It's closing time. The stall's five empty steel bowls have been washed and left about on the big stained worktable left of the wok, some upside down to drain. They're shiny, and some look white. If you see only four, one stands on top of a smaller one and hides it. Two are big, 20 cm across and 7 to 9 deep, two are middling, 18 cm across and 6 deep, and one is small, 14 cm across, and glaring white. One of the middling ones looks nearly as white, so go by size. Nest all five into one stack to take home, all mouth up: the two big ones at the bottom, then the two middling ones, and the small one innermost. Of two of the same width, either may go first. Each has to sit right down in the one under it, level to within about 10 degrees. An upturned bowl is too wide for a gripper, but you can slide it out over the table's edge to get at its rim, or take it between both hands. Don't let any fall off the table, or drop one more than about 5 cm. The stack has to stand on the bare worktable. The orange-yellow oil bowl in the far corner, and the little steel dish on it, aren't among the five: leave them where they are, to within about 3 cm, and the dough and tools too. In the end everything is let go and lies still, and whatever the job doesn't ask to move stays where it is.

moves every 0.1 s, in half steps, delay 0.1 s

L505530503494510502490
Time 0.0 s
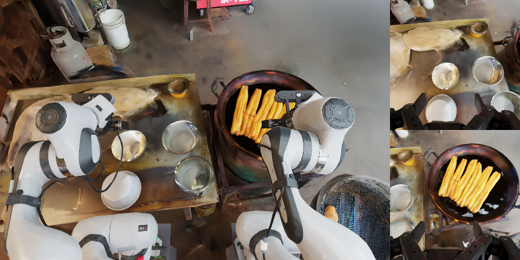C559 R577682365498588548600502500090e560638215 L425679365500588548600500500089e441637214

L508560504489520504490
L511580507485528505491
L514594510483534506500
L516596516483538506500
L514592518483538507500
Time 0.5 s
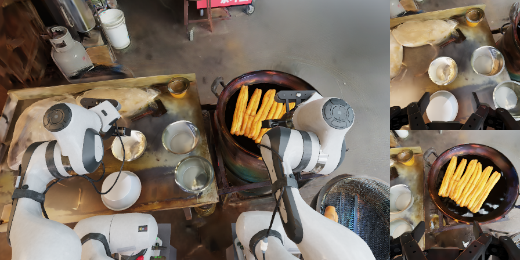C559 R577682365498588548600502500090e560638215 L426689364503591542600501491079e439635217

L512592517483538507500
L509594516484538509500
L507592515486536509500
L505594509486536509500
L504596505485536507500
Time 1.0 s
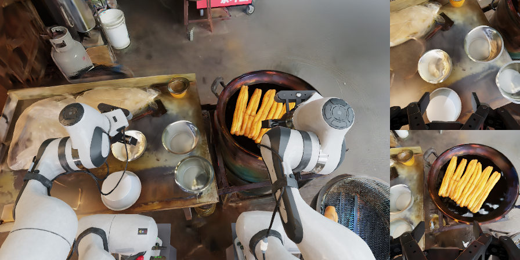C559 R577682365498588548600502500090e560638215 L428708365508596528595501468079e433626228

L503596503483536507500
L500596500483536507500
L497598499484536509500
L495600497486536509500
L496572499490528507500
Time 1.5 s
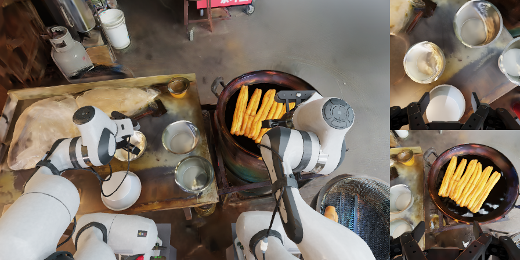C559 R577682365498588548600502500090e560638215 L429726363510598515586499450079e429618241

L494572496489528506500
L493576492489530506500
L490586489489532506500
L491572490491526505500
L490578489490526507500
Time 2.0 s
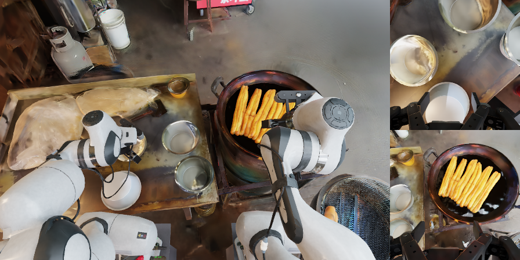C559 R577682365498588548600502500090e560638215 L428741360509599506578496437079e428613255

L489580487490528507500
L491588484490532507500
L491576486491528505500
L490572489491526505500
L491562490491522505500
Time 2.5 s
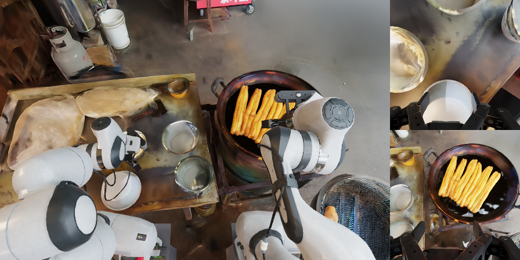C559 R577682365498588548600502500090e560638215 L426755357507600497568493427079e428610269

L492552494493520504500
L493544498495518504500
L494536502497516503500
L495528504497514503500
L496524506498512501500
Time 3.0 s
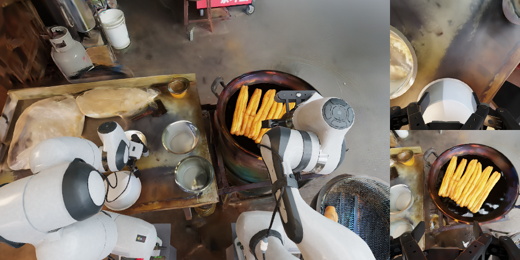C559 R577682365498588548600502500090e560638215 L425764353504600491561490421079e430610281

L496522508498510501500
L496520508500510500500
L498520507500510500500
L501516508500508500500
L503512510
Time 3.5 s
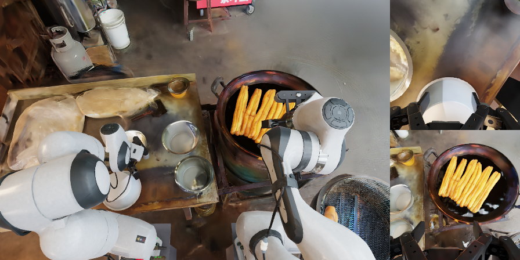C559 R577682365498588548600502500090e560638215 L424767352502599489557490419079e431610286

L504506511
L504504511
L504502511
L504500511
L503500510
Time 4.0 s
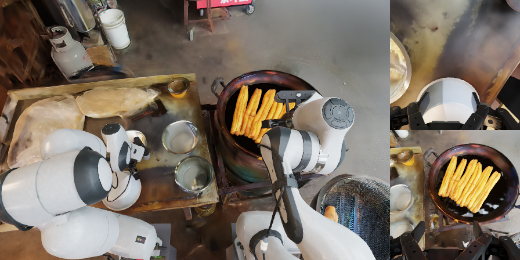C559 R577682365498588548600502500090e560638215 L424768353502599489556489418079e432611288

L502502506
hold
hold
hold
hold
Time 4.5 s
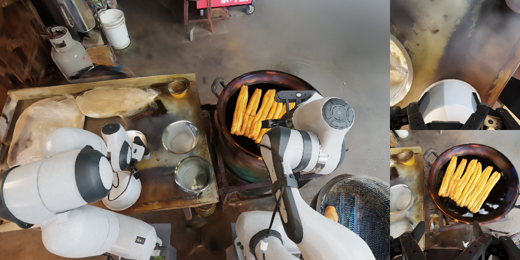C559 R577682365498588548600502500090e560638215 L424769354502599489556490417079e432611289

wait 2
L504528499499502498500
L508558499499506498500
L506558498
L499576492497504503500
L498582492497502505500
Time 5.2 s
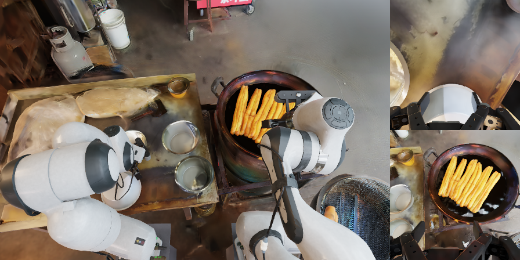C559 R577682365498588548600502500090e560638215 L426773354505599491554489417079e434612295

L489576491
L479570486497504503500
L459548471496510499500
L445526459494516496500
L437508449495528491500
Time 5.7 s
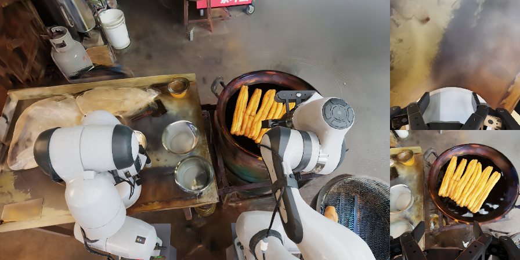C559 R577682365498588548600502500090e560638215 L423786352502599489552490416079e441618312

L439496442498538486500
L438494438498540486500
L438494432498540486500
L432492440501528489500
L428490447503518491500
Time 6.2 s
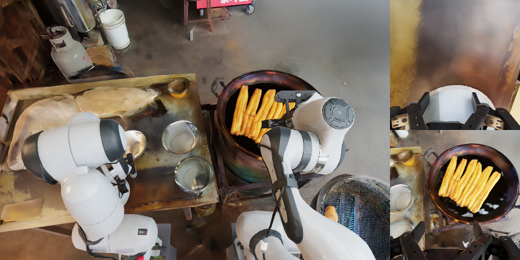C559 R577682365498588548600502500090e560638215 L407788342505599486532486406080e432619313

L445490461504510492500
L441490473508500498500
L436490483511490501500
L451490493509490501500
L444492495512478505500
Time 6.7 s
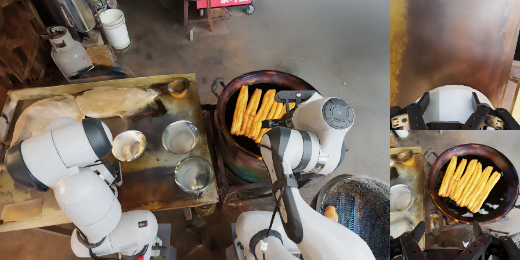C559 R577682365498588548600502500090e560638215 L393787336506599489530488405080e424619311

L437494499513468506500
L431496501513458508500
L423498497511452509500
L425500495509450508500
L427502494506448506500
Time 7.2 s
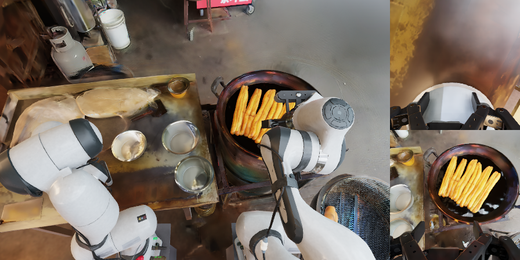C559 R577682365498588548600502500090e560638215 L380786335502600497551497414080e419620310

L433504494503444503500
L436504496503442501500
L437504493500440500500
L438504490499440498500e483516518
L446504488501444496500
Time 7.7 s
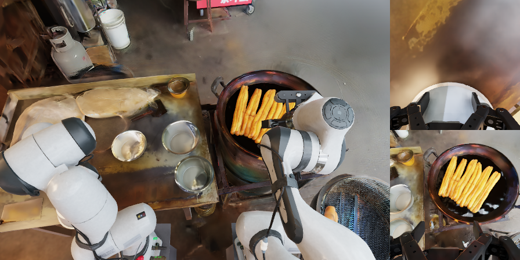C559 R577682365498588548600502500090e560638215 L366786333498600500576501435080e415621311

L453504490500450494500
L469504489500464494500
L483504487500474494500
L499462498500484494500
L511418509501488491500
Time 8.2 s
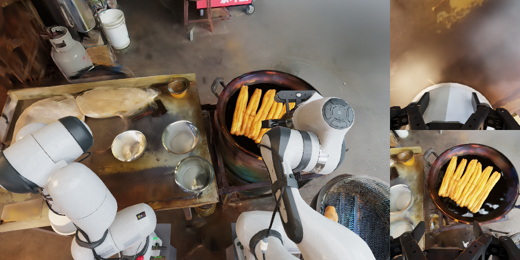C559 R577682365498588548600502500090e560638215 L356786330498600500588502453080e412623313

L512392519506488486500
L520376529515486481500
L521394525524482471466
L514414517527480466466
L501438508529478459467
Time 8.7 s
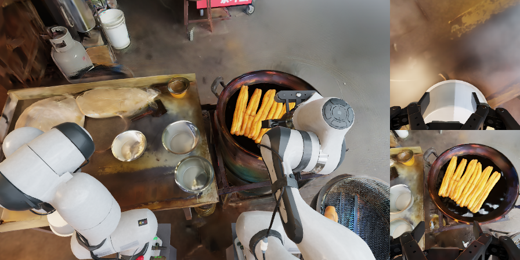C559 R577682365498588548600502500090e560638215 L353773333503600502592498460079e418617303

L490454507530476457484
L480464509532476456500
L473472507530476457500
L468478504528476457500
L467484502526478456500
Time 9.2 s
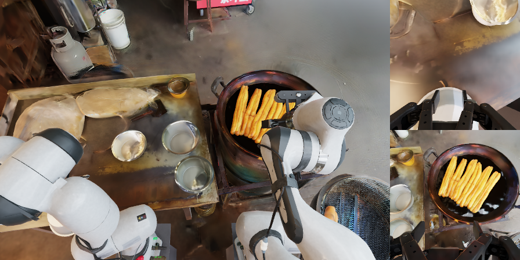C559 R577682365498588548600502500090e560638215 L351763335527593527594480474046e414616297

L469486495526478456500
L473488488526478456500
L479488473526478456500
L486488463528476455500
L494486447529476453500
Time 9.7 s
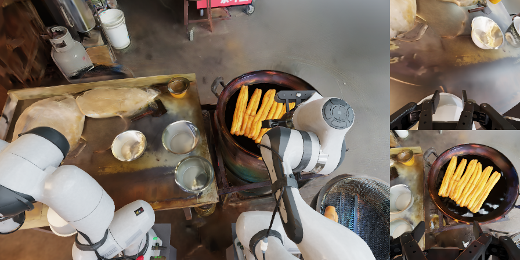C559 R577682365498588548600502500090e560638215 L345760333542577547590461483046e402623302

L498486435529476453500
L505486423530476455500
L508486413530478455500
L509490436523484465500
L510488434523484465500
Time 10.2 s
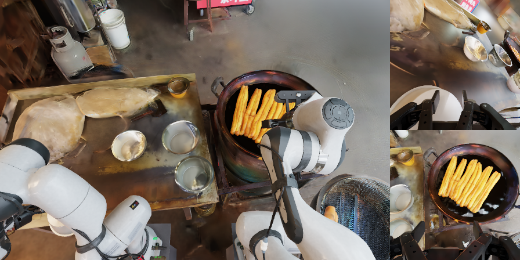C559 R577682365498588548600502500090e560638215 L344758321550558565582444487046e389631300

L512486433524484463500
L514484445521486468500
L513486431524484465500
L515484422526482464500
L513484435523484467500
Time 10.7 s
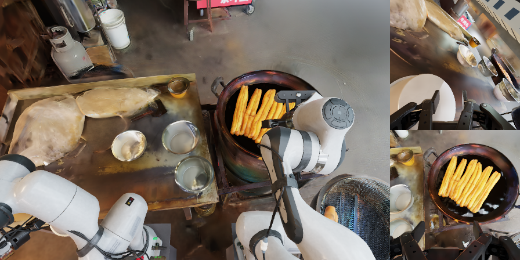C559 R577682365498588548600502500090e560638215 L345757307551539577571431488046e377640292

L512484427524484465500
L513484422528482462500
L511482438523486467500
L514490432526484462500
L513494431527482460500
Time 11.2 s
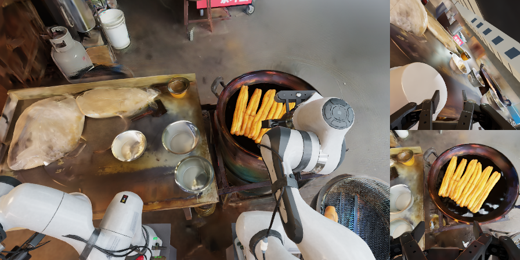C559 R577682365498588548600502500090e560638215 L346756294546520587561422485046e368651281

L514504432531480454500
L514516432534476449500
L512530446535476447500
L511542456535476447500
L512554473535476447500
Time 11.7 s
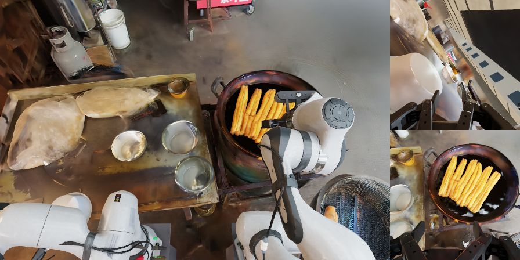C559 R577682365498588548600502500090e560638215 L348761283534496594546413479046e361668267

L512562486538478448500
L511568494538478448500
L510570497538478450500
L507542496530486461500
L506536492530488463500e525586433
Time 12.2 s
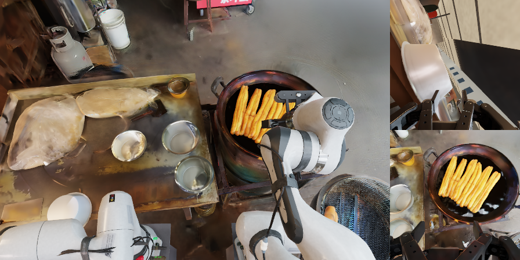C559 R577682365498588548600502500090e560638215 L351777282514472595527409469046e360692255

L501526491527490466500e530574436
L495522491528488468500
L494510487523490474500
L496508489522492476500
L497502490520494479500
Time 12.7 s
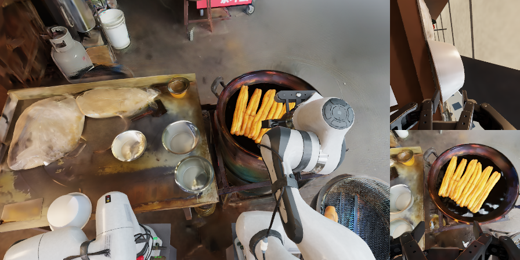C559 R577682365498588548600502500090e560638215 L352786282502461592517409462046e363705248

L496500493519496479500e526530456
L496498493519496481500e527524453
L495496491517496482500
L498498488515496482500
L501500489513498483500
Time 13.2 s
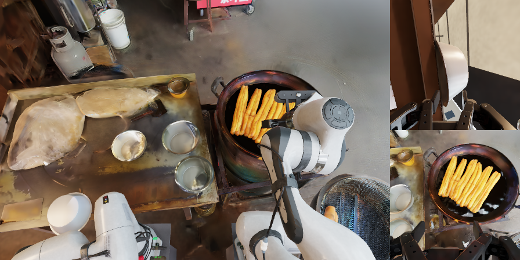C559 R577682365498588548600502500090e560638215 L352791282494455589512411456046e367712243

L499502492513498483500
L496496495512498486500e523510461
L494490496511500488500e520504464
L492486494510500491500
L497482490508502493500
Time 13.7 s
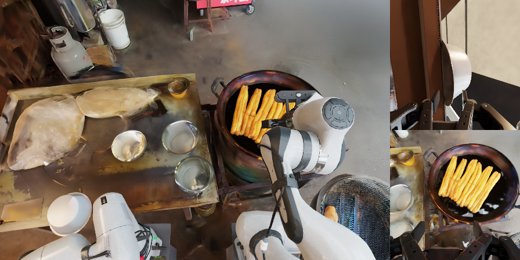C559 R577682365498588548600502500090e560638215 L352794282489452587510412453046e369716240

L499480492506506494500
L503480495506506494500
L505482496506506494500
L503484497505504496500
L503488495
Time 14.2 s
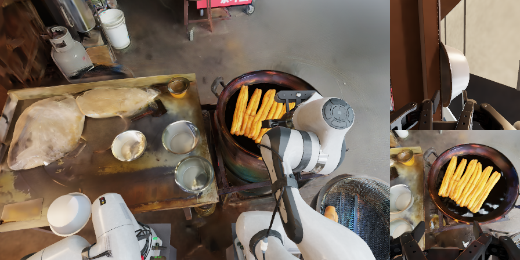C559 R577682365498588548600502500090e560638215 L352793282489450586507413451046e371716238

L501490497
L499494498
L498494501
L499496503
L501498504
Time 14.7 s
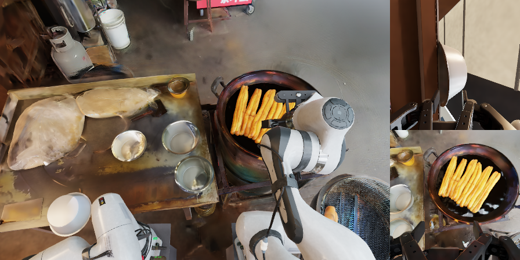C559 R577682365498588548600502500090e560638215 L352792281489449586506414450046e371716237

L501500504
L503500503
L503500503
L503500503
L503500503
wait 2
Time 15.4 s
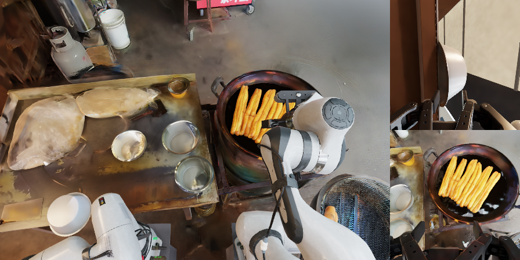C559 R577682365498588548600502500090e560638215 L352791281489449585506414449046e371715237

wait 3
L482488523
L466476545
L462472550
L463472554
L469476548e483456512
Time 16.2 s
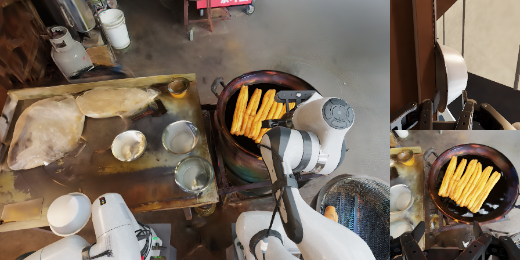C559 R577682365498588548600502500090e560638215 L350788286492449585505414449046e369713239

L476482535497494497500e490464501
L481488521497492497500
L485494507497492497500
L487498498499492498500
L488500495499492498500
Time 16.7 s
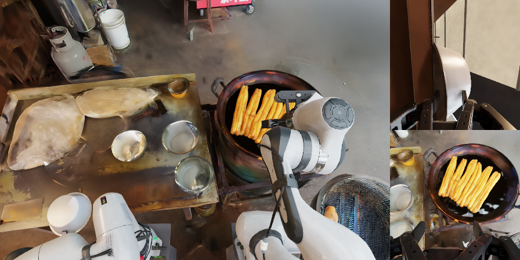C559 R577682365498588548600502500090e560638215 L348785293492450586505414450046e366707241

L488502495500492500500
L488504495500492500500
L486502494500492500500
L487502494500494500460
L490500495500496500460
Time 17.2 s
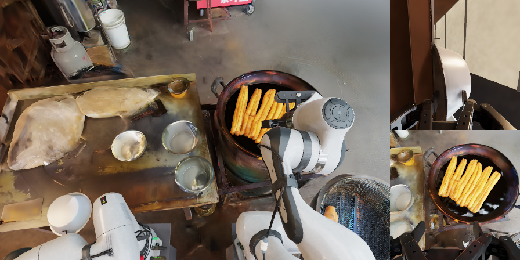C559 R577682365498588548600502500090e560638215 L347785293491450586505413451046e366707241

L495500497500498500460
L496502501500498500472
L498504501499500498475
L498506501499500498476
L498506501497500499476
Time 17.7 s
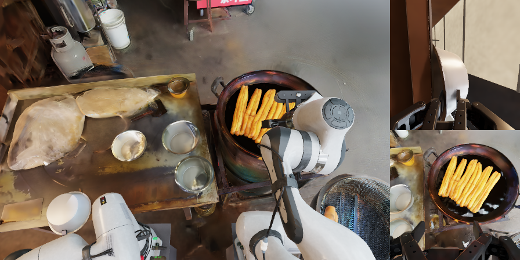C559 R577682365498588548600502500090e560638215 L346785292489450586506414450024e367705240

L498506501
L500506500
L500506500
L500506500
L500458500
L500410500
L501366504
L502334508496502501477
L510328526491506505481
L518332543485508507485
